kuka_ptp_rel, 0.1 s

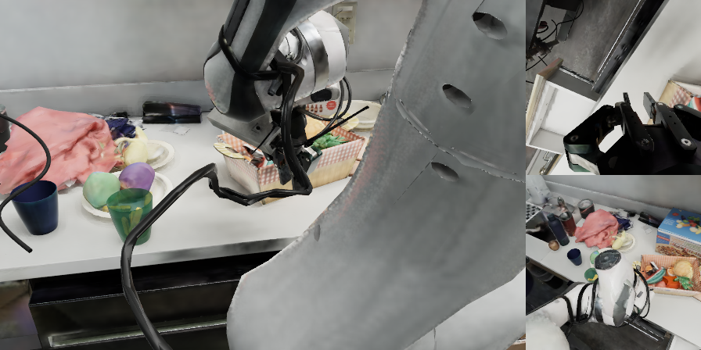R joints 12 -17 -10 -152 -23 142 75, 445 -3 312, 15 -16 -97, 81 59 3, 26. Camera -262 130 727, 86 -10 -49, -12 -99 0

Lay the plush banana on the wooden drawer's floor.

PTP_REL {A1 0.57, A2 0.73, A3 1.17, A4 1.39, A5 -0.58, A6 -0.93, A7 0.21}
GRIP(30.8)
